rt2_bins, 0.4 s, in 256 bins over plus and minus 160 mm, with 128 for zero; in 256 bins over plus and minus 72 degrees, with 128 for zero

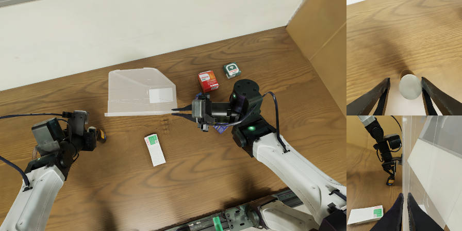R 345 -63 275, 34 93 -13, 88 -26 40, 7. L 423 238 106, 59 -21 -78, -34 -94 0, 44. Camera 153 1 766, 35 -10 -93, -27 -96 0

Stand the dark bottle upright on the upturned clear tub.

0 133 133 124 107 92 139 255 128 132 145 128 127 127 200
